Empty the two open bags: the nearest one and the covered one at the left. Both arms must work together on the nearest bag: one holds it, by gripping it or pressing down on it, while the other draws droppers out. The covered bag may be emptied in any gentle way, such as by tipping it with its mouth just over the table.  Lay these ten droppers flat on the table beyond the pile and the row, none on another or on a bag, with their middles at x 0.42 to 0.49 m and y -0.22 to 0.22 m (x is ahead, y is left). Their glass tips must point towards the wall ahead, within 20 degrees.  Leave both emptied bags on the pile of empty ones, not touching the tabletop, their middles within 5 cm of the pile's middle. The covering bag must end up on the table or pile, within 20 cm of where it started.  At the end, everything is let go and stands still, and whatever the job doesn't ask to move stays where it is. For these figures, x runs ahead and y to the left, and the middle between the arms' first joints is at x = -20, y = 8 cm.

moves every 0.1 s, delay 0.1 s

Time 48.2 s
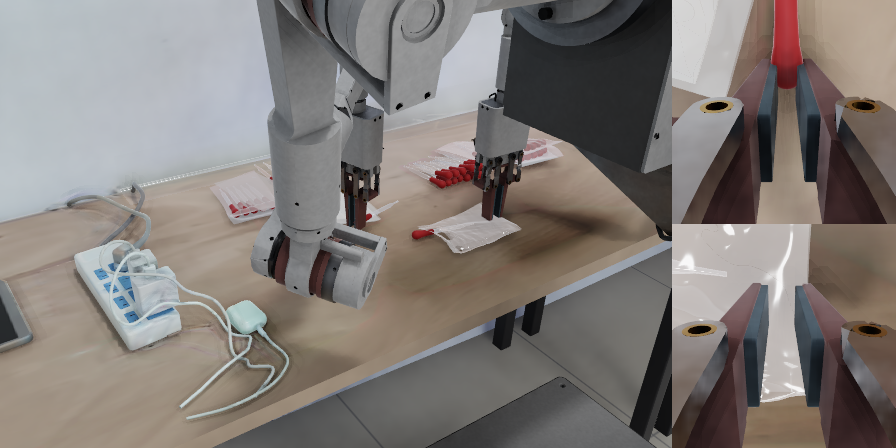C530 R566634494499600499586501551012e632606478 L508632488502600505578501437008e487597412

L489501549500474501500e495475533
L488500549500473501500e496473534
L487498548501472501500e496471533
L486497545500472501500e496470531
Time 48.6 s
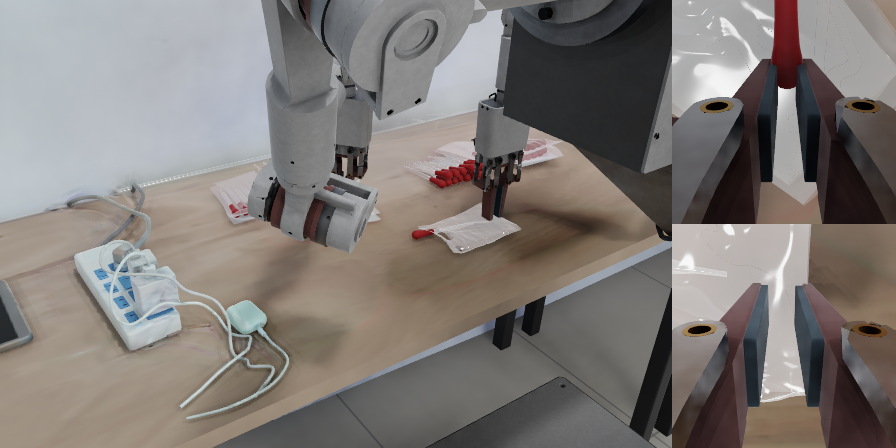C530 R566634494499600499586501551012e632606478 L503633509499600506597502475008e485587427

L485496542501473501500e498469530
L485495539501474500500e498470526
L486495534501475500500e499470524
L487493530502477500500e500473521
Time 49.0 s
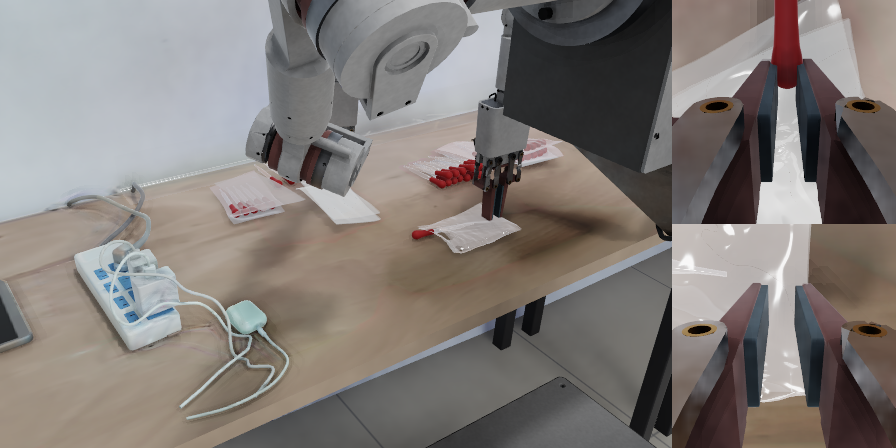C530 R566634494499600499586501551012e632606478 L497632526496600506598503518008e484574439

L488494525501480500500e501475518
L489495521501482500500e501477515
L492494517501486500500e501482511
L494496511501490499500e501487508
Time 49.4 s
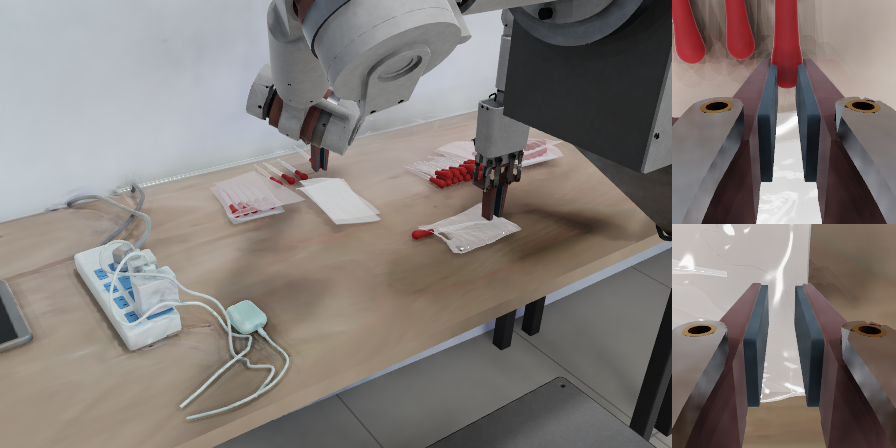C530 R566634494499600499586501551012e632606478 L492630536494600507589502546008e484564446

L496497506501494499500e500493504
L498499502e500497502
hold
hold
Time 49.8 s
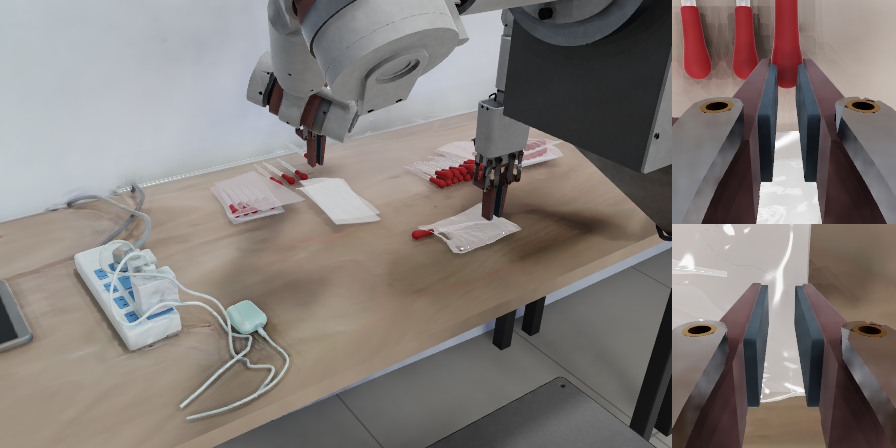C530 R566634494499600499586501551012e632606478 L490629539494600508585501553008e484561447

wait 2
L501506500
L501511500
L500512499
L500512499e490495501
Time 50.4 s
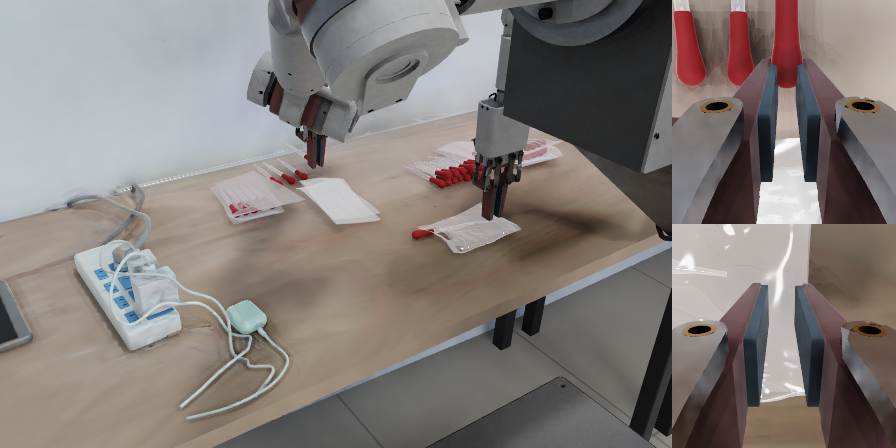C530 R566634494499600499586501551012e632606478 L490631540495600509585500553008e484561447

L500511499e488493501
L495508500
L498505501
L500504500
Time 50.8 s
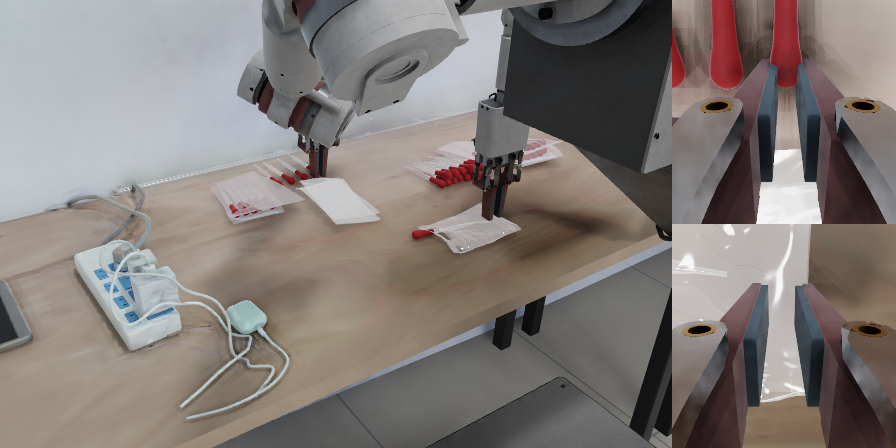C530 R566634494499600499586501551012e632606478 L491636539495600508585500553008e481561447

L500503499500500501511e495495501
L500501499500500501511e494495501
L498500500500501500508
hold
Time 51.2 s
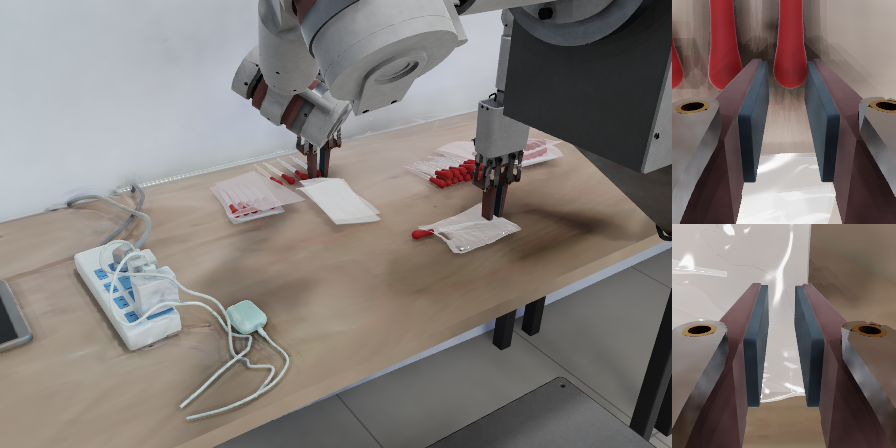C530 R566634494499600499586501551012e632606478 L491637539495600508585500553017e480560447

hold
hold
L499494500
L500488500
L500491500
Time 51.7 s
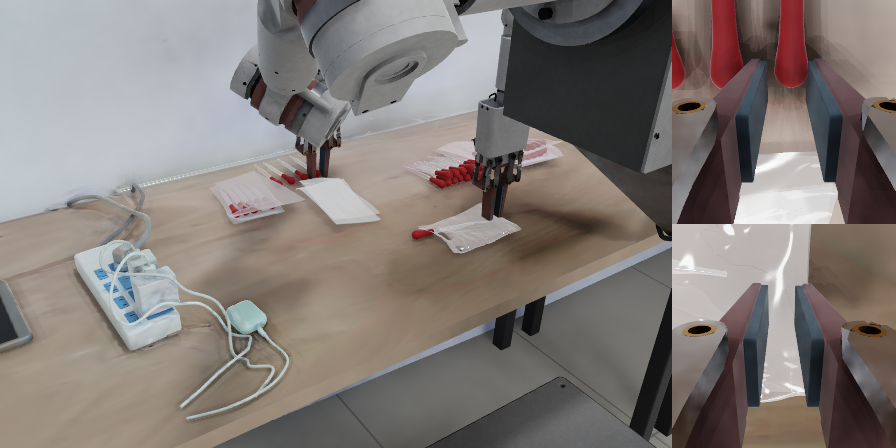C530 R566634494499600499586501551012e632606478 L491636539495600508585500553018e479559447

L500490501500500500505
L500487500500500500505
L500488501e493491503
L500495501e494493502
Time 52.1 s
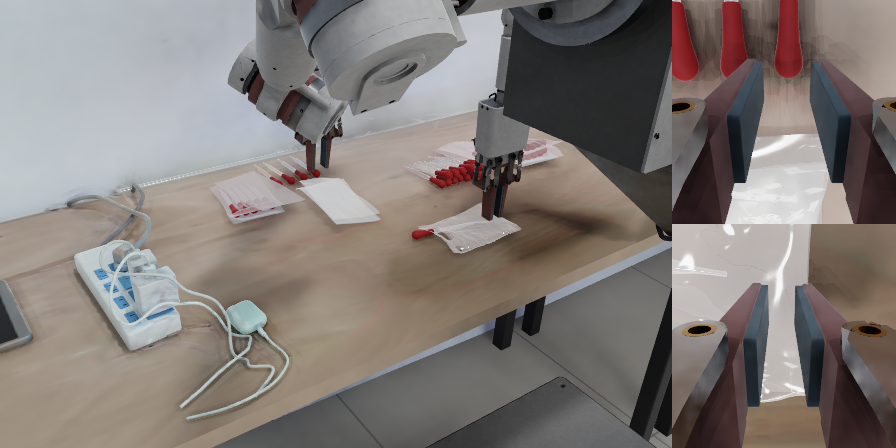C530 R566634494499600499586501551012e632606478 L491631539495600508585500552022e479558448

L498499500
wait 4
L502500499499501500500e501500501
L506501496499506500500e501503499
L511501491500512501500e499510495
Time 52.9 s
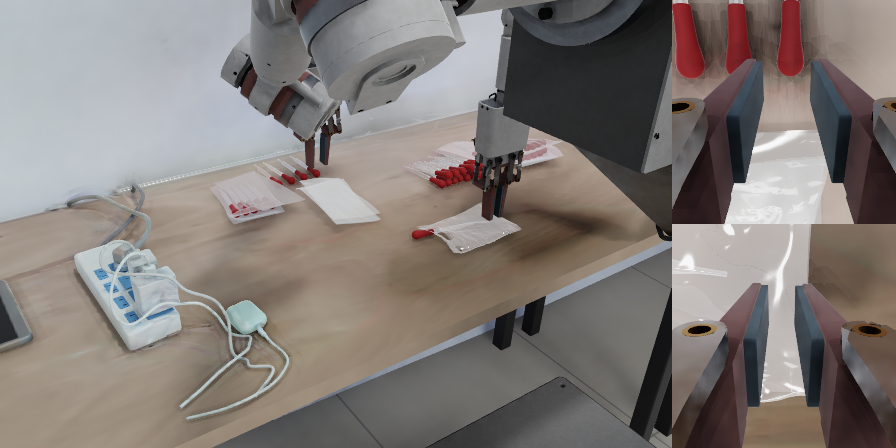C530 R566634494499600499586501551012e632606478 L491630539495600508586500551022e477557448

L516503486499518501500e498514492
L521505481498523500500e499517490
L525504476498526500500e499520487
L528504471499529500500e499523485
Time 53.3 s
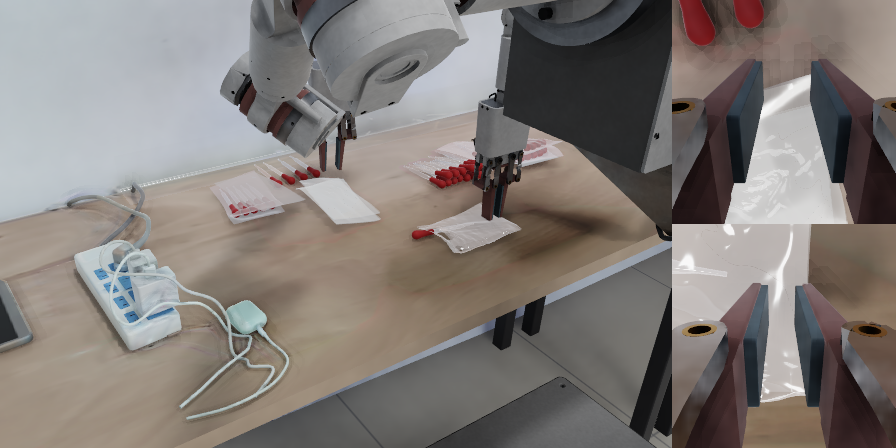C530 R566634494499600499586501551012e632606478 L499630533496600508597502522022e477562445

L530504467499532500500e499525483
L531504463498534500500e500524482
L531502460499535499500e500524481
L530501458500534499500e500525479
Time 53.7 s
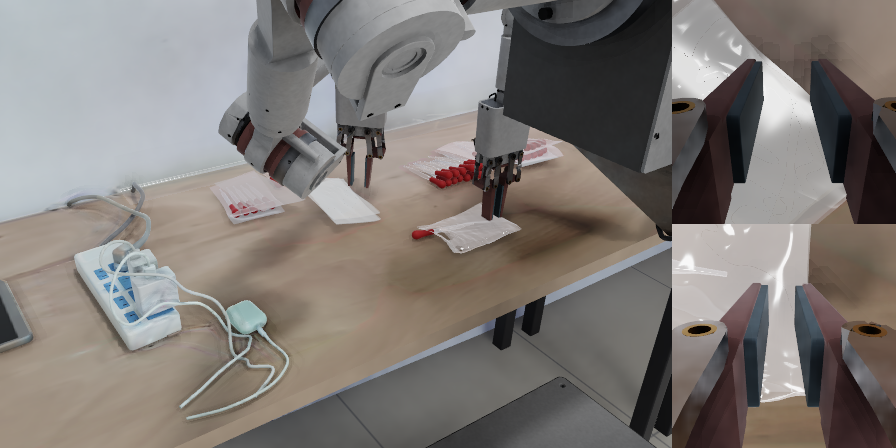C530 R566634494499600499586501551012e632606478 L512631518500600506596502471022e476573438

L529500456500534499500e502524479
L527498456500533498500e502522480
L524497458500530498500e502519481
L521496461500527498500e503517483
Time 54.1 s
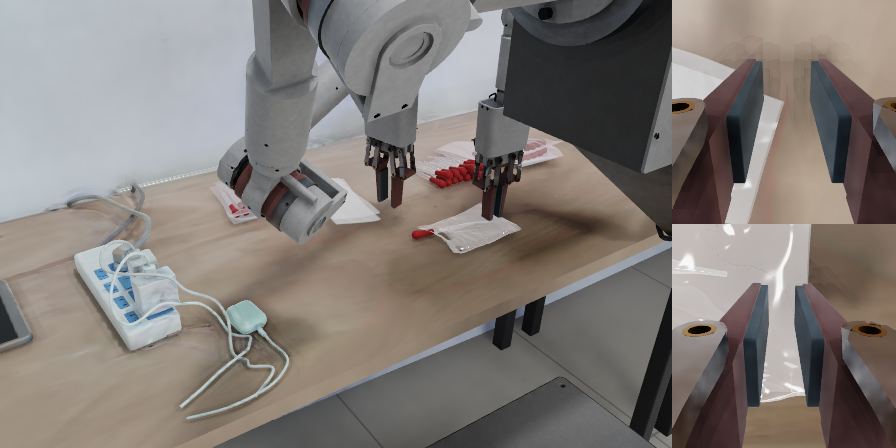C530 R566634494499600499586501551012e632606478 L523630502504600506573501431022e476582430

L517496466500523498500e503514484
L513497472501519499500e502512487
L509498480501514499500e501509490
L506499488500508499500e501505494
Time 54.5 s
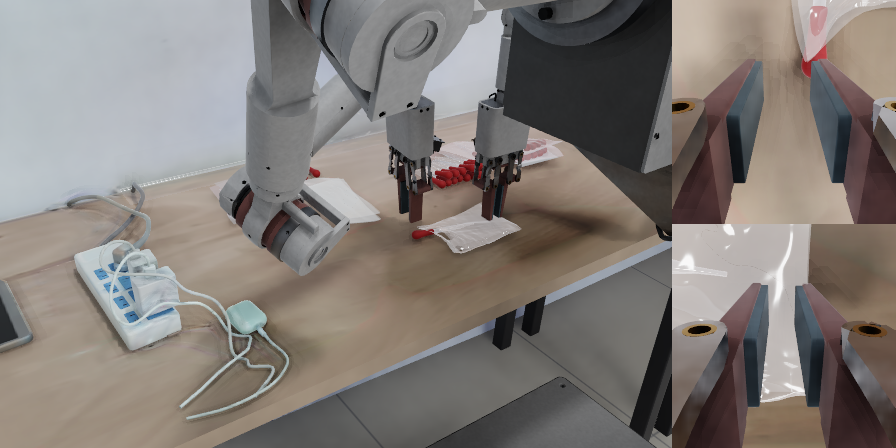C530 R566634494499600499586501551012e632606478 L531629486507600504541501409022e477588423

L502499495e500502498
hold
hold
hold
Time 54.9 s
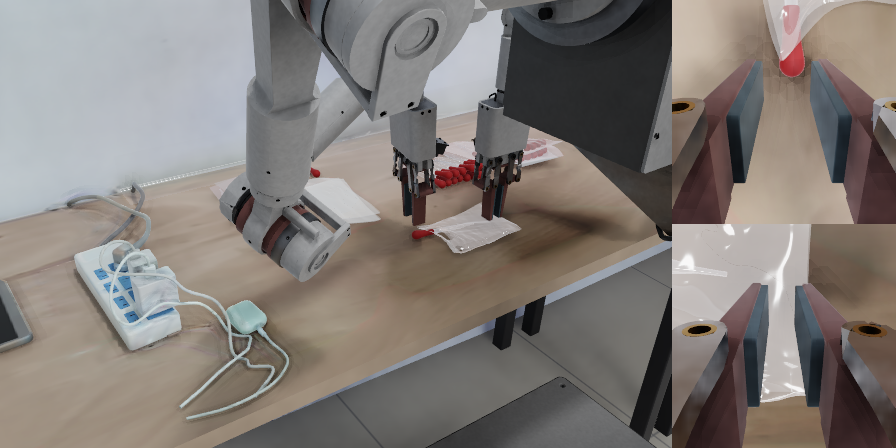C530 R566634494499600499586501551012e632606478 L532628484508600504537501407022e478589421

hold
L500506499500499500500
L500512498
L500512496500498500500e516515486
L500512498e521517485
L505514499
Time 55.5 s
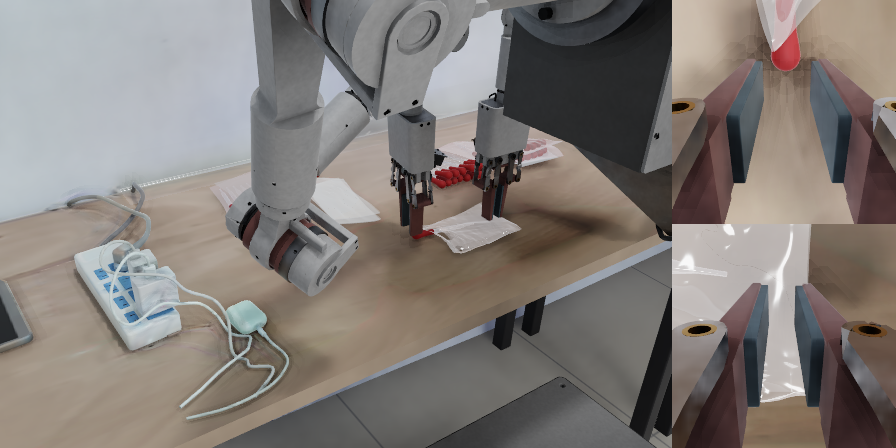C530 R566634494499600499586501551012e632606478 L532633482507600504537501407022e480593418

L502511499
L500507499e513508492
L500505500e517509492
L503503499500500499484
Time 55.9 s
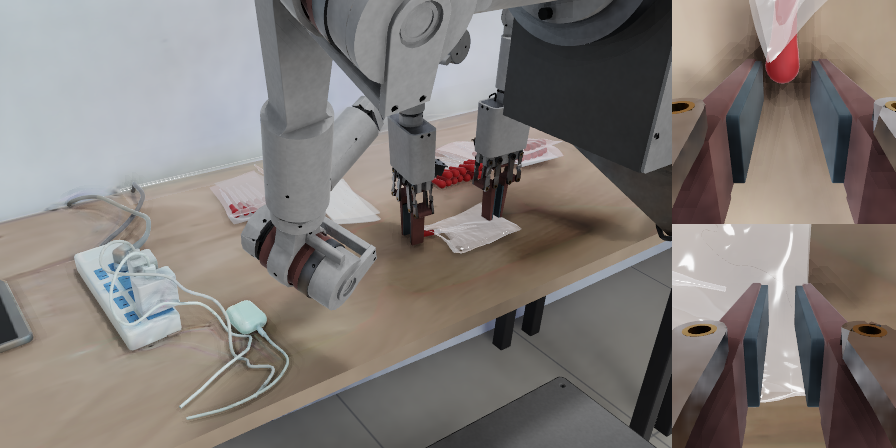C530 R566634494499600499586501551012e632606478 L532637483507600504538501407022e485596414

L502501499500500500484
L500500500500500500491
hold
hold
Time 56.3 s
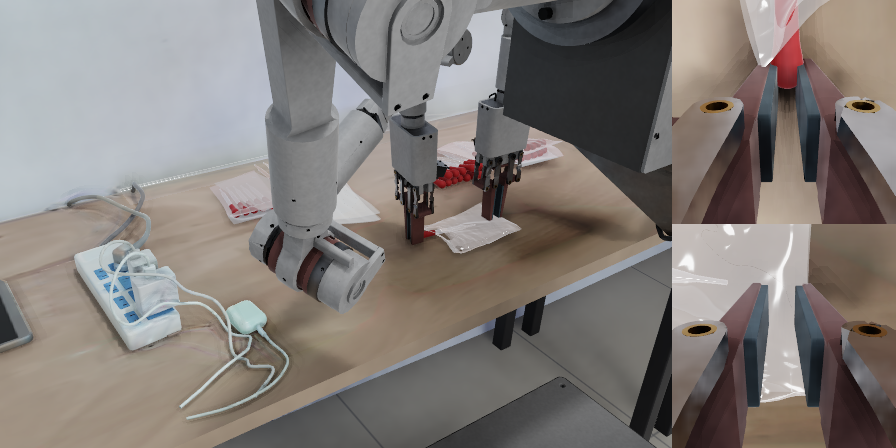C530 R566634494499600499586501551012e632606478 L533637483508600504538501407008e486597413

hold
L494500498
L489500495
L487500495
L487500495e503506491
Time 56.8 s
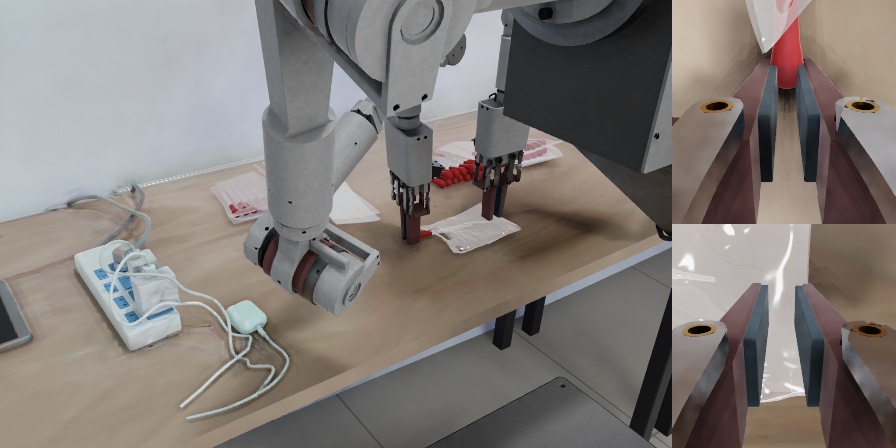C530 R566634494499600499586501551012e632606478 L530637482508600505538501407008e485597412

L487500494e506506490
L491500495
L489499496
L488499495
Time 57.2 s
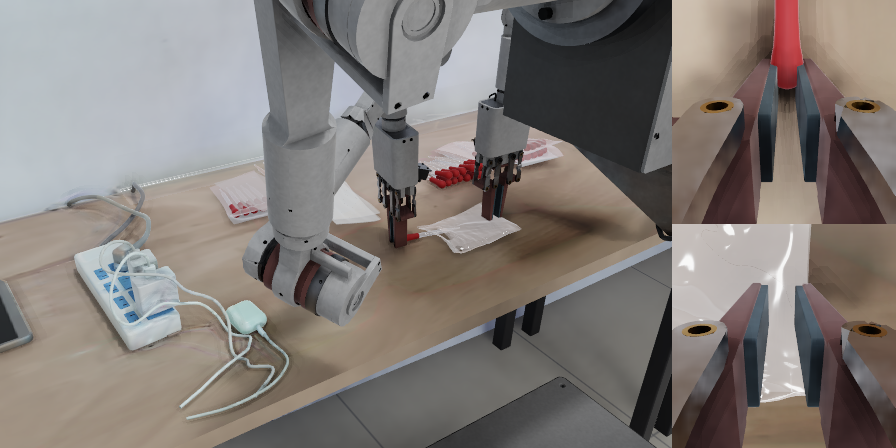C530 R566634494499600499586501551012e632606478 L525637480508600504538501407008e485599408

L487500495e501504492
L487500495e502504492
L488500494
L489499495
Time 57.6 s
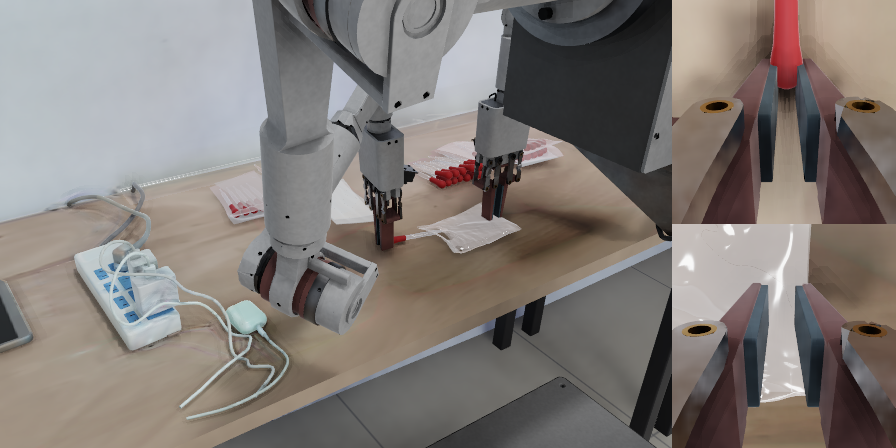C530 R566634494499600499586501551012e632606478 L519637478508600504538501407008e484601405

L489500496
L488500495
L487499494e500503493
L488499495e502503494
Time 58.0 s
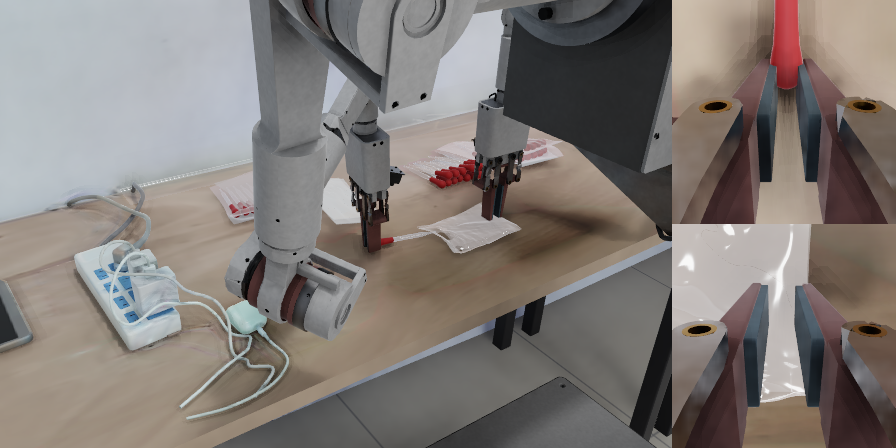C530 R566634494499600499586501551012e632606478 L514636475508600504538501407009e481601403

L490500496
L490500496
L493500497
L494499498
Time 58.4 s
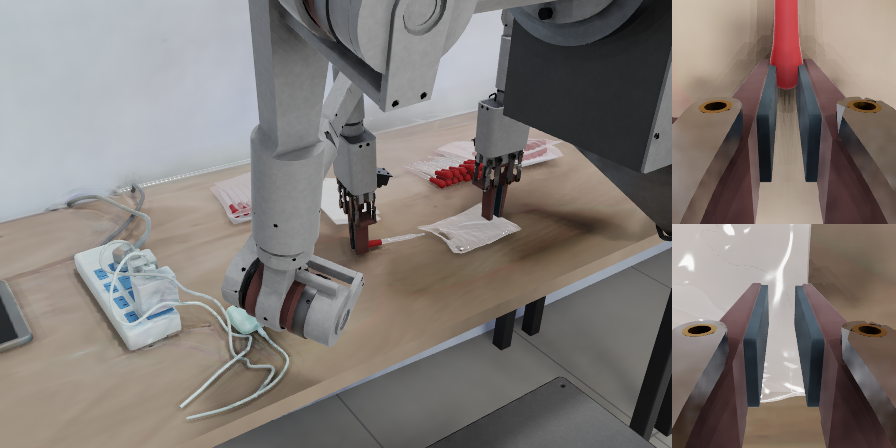C530 R566634494499600499586501551012e632606478 L510636474508600504538501407009e480602400

L493497498
L495498499e505501500
L497496501e507501502
L498493502
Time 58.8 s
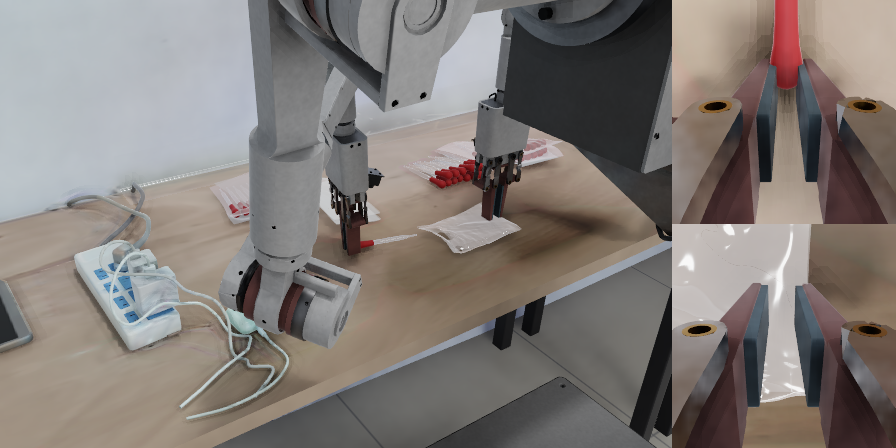C530 R566634494499600499586501551012e632606478 L507636473507600504538501407009e480602400

L498490504
L500488504
L500486505
L499487506
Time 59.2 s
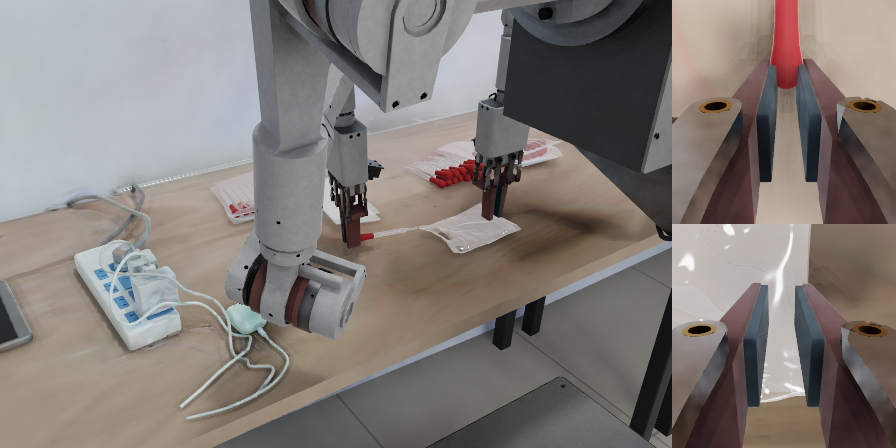C530 R566634494499600499586501551012e632606478 L507633473508600503538500407009e481601402

L500493504
hold
hold
hold
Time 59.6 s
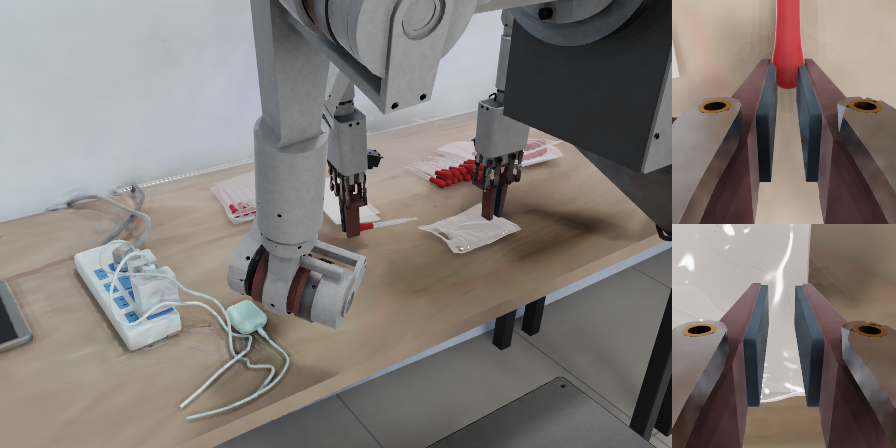C530 R566634494499600499586501551012e632606478 L507629475508600504537501407009e481600405

L500501502e500499502
L501501507499497500500e499497506
L501501514499492500500e499494511
L501502521499489501500e499492514
L502503525499487501500e499490518
L503503531499484500500e498487521
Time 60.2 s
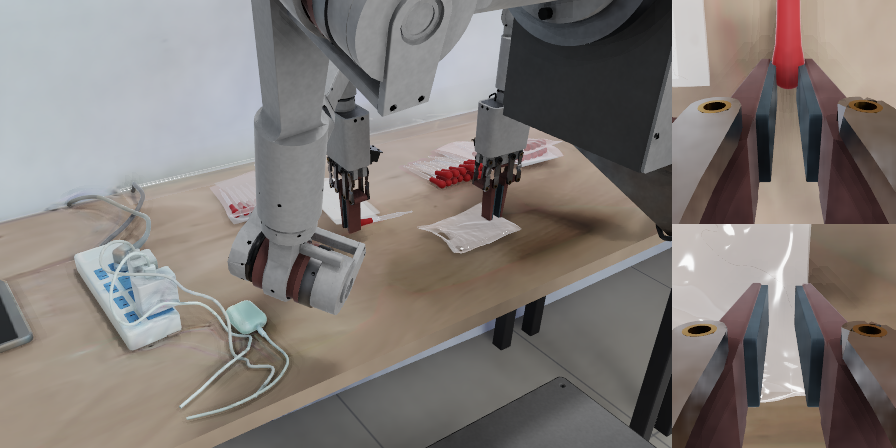C530 R566634494499600499586501551012e632606478 L507630481507600503550499414009e481597410

L502503535499482500500e498484524
L500503537499480501500e499482526
L500503539499477501500e499480528
L499502541499476501500e499477529
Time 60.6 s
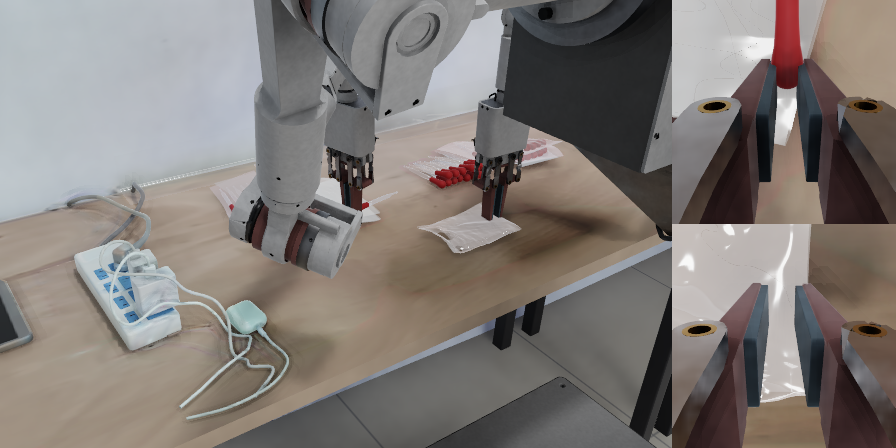C530 R566634494499600499586501551012e632606478 L507632497506600504575498433009e480590420

L498501541499475501500e500474530
L497500540499474501500e500473529
L495499540500473502500e501472528
L493498539500473502500e502471527
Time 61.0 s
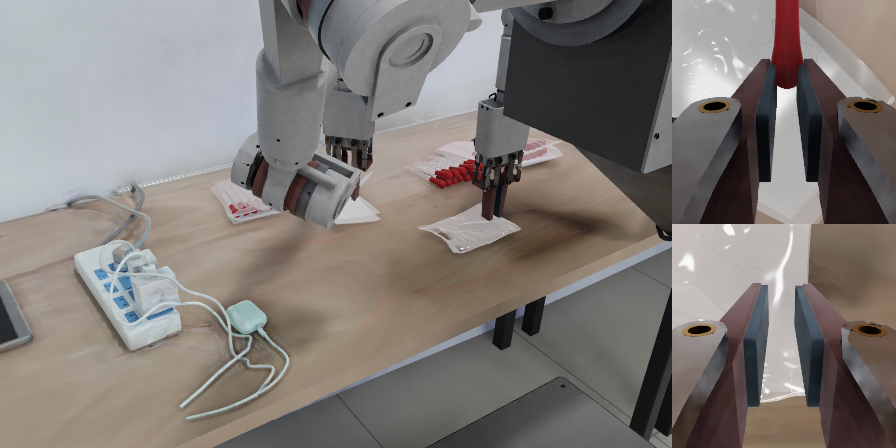C530 R566634494499600499586501551012e632606478 L507633512503600504593498464009e480581431

L492498536500474501500e502471525
L490496533501474501500e502471522
L489495530501475501500e503472520
L489495528501476501500e504472519
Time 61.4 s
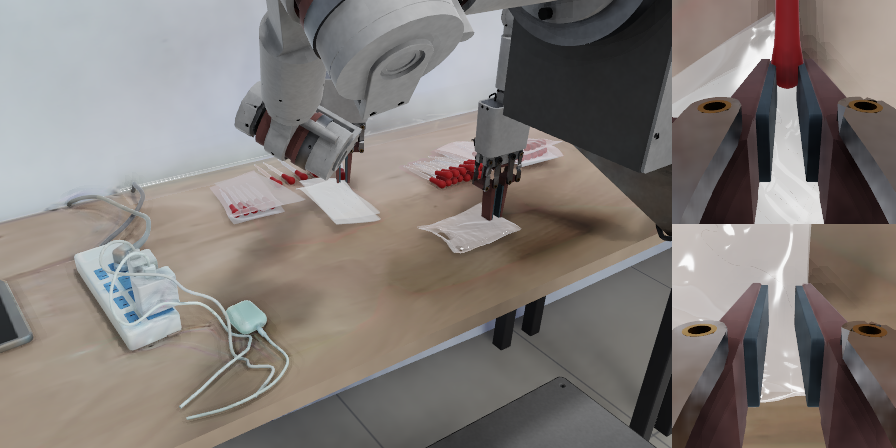C530 R566634494499600499586501551012e632606478 L503633529499600505599500511009e481568443

L489494525501478501500e504474516
L489494521502481501500e504478513
L491494517502484501500e503481510
L492495512501487501500e503484509
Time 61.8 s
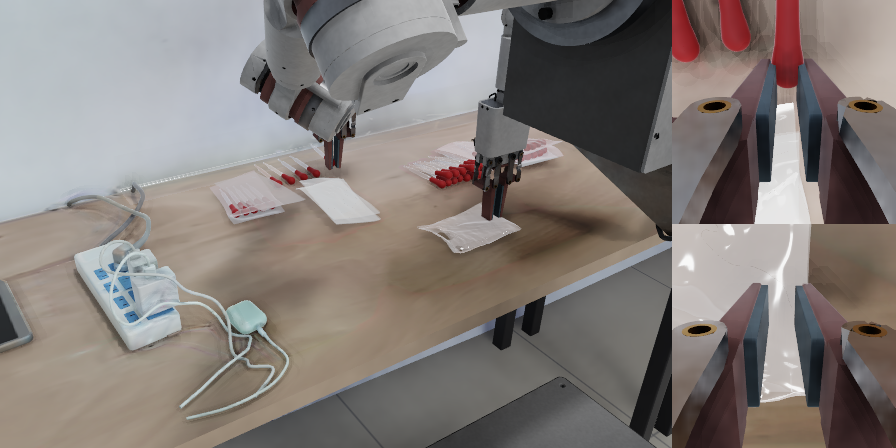C530 R566634494499600499586501551012e632606478 L499631539497600507592500540009e482558449

L494496509501490500500e503488506
L496498506500495500500e502493504
L498499502e501496502
hold
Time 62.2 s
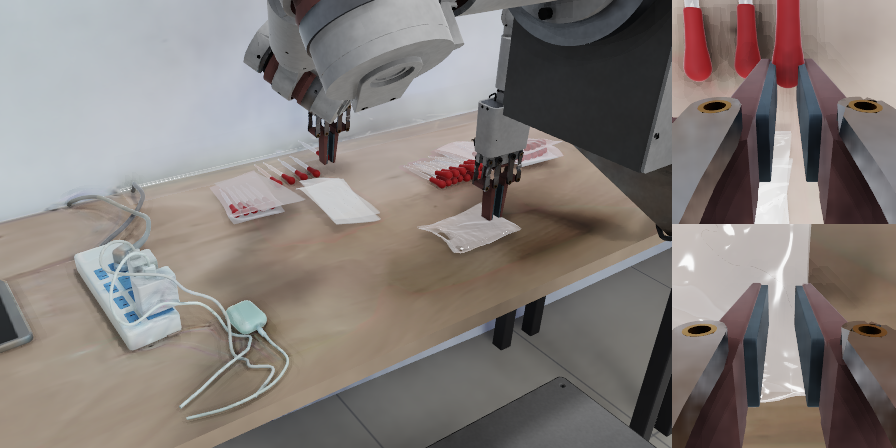C530 R566634494499600499586501551012e632606478 L496630543494600507585501553009e484553452

hold
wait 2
L500506500
L500512500
L500513499
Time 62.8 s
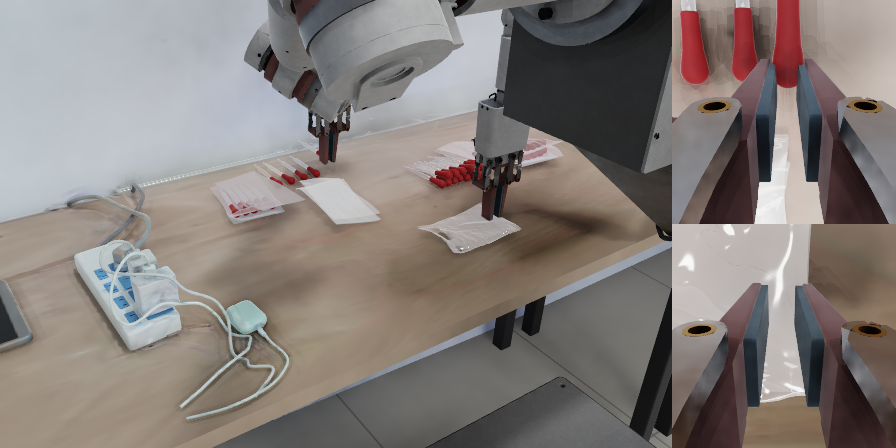C530 R566634494499600499586501551012e632606478 L496630543495600508585501553009e484553452

L501512499
L501511500
L500507500
L500505500e496499500
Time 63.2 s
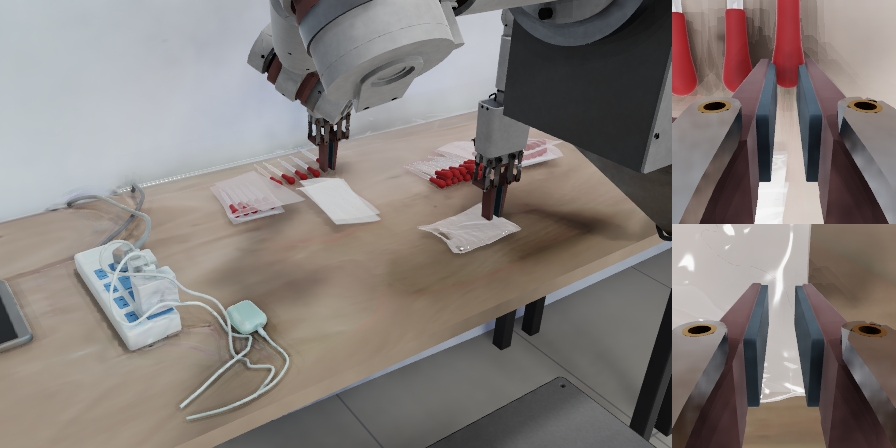C530 R566634494499600499586501551012e632606478 L496635543495600508585500553009e485553452

L500505500
Re502500506 L498502500500500500510
Re502500506 L499501499500500500510
L500500499500500500507
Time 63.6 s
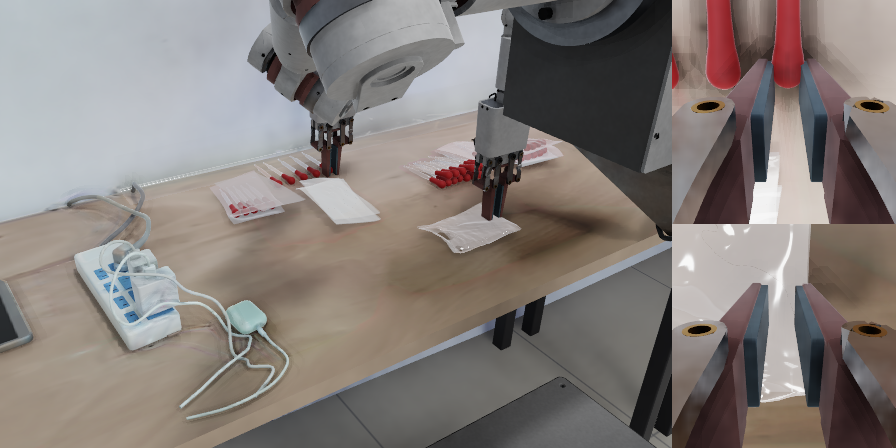C530 R566634494499600499586501551012e633606479 L497637543496600507585500552014e485553452

hold
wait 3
R501495500 L500495500
R501489500 L500489500
R499489501 L500490501
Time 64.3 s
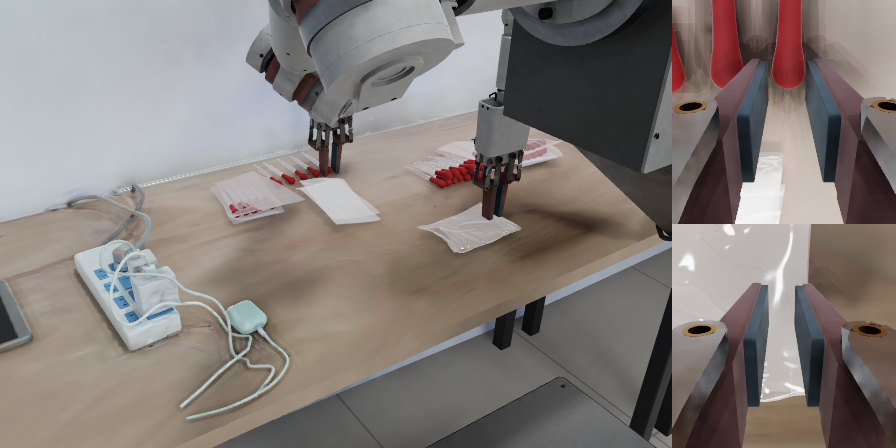C530 R566633494499600499586501551012e632606479 L497636543495600507585500553018e484553452

R499491501501500500524 L500489501501500500540
R499491500501500500524 L500487500500500500540
R499491500500500500515 L499487500500500500540
R500494500 L500490501500500500529
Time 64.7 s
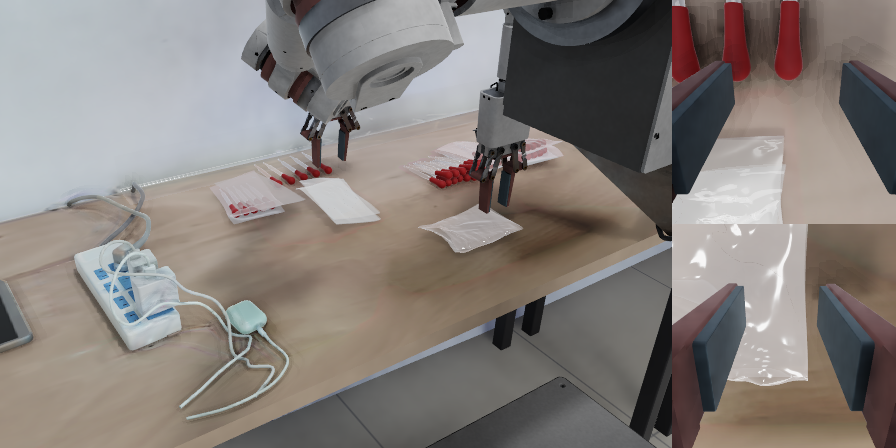C530 R566629494500600499586500552035e630605481 L497631543495600508585500552055e483552452

R500497501 L501496501500500500517
R499499500 L500499500500500500507
R499500500
hold
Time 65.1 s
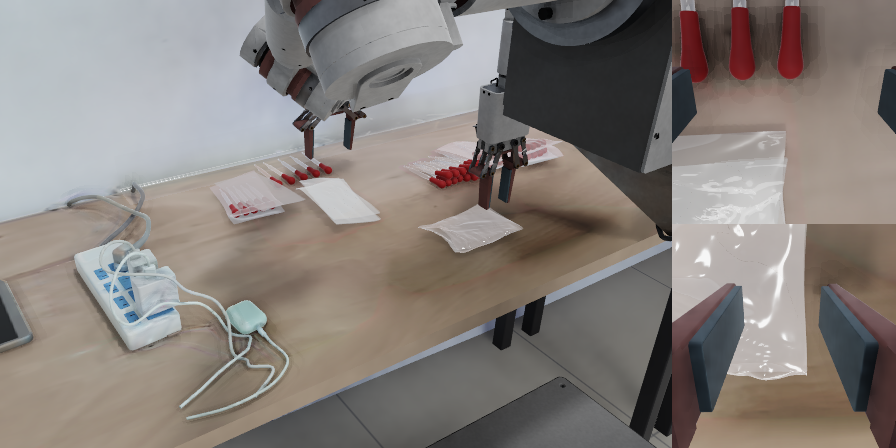C530 R566628494500600499586500552035e629604481 L496629543495600508585501552077e482552452

hold
L497500497e496504498
L489501489499497499500e487511492
L479501478498494497500e475518484
L469501468498494497500e465524476
L462500460498493497500e461527470
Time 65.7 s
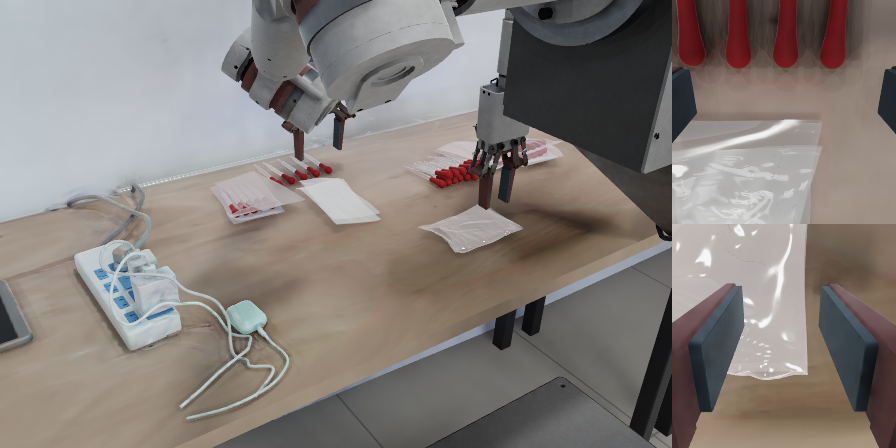C530 R566628494500600499586500552035e629604481 L490628537497600506582499557077e475556447

L459498454497492498500e461527466
L459496453498493499500e463523465
L463495456498494499500e467520466
L470496463498496500500e476514472
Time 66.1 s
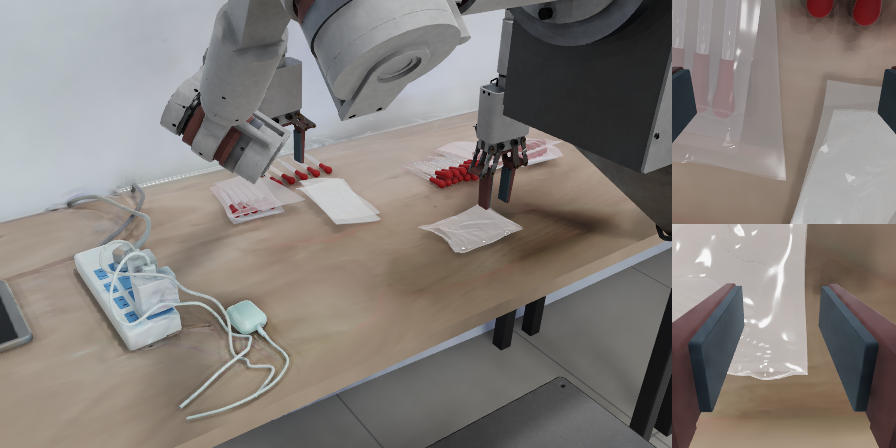C530 R566628494500600499586500552035e629604481 L473626517499600502575500566077e459566434

L482497478e485508482
L494499491e494503493
L499500498
hold
